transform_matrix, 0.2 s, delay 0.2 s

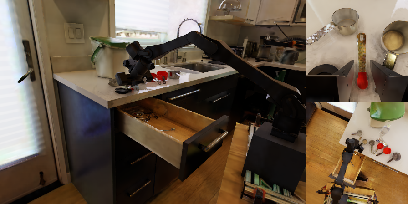R 658 85 21, 68 -9 -73, -13 -99 1, 27. Camera -33 645 269, 64 -69 -35, -72 -70 6
matrix: 0.721 -0.126 0.682 0.658 -0.088 -0.992 -0.090 0.085 0.688 0.005 -0.726 0.021; gripper: 0.027

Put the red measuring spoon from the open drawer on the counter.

matrix: 0.722 -0.126 0.681 0.655 -0.087 -0.992 -0.092 0.085 0.687 0.007 -0.727 0.024; gripper: 0.024
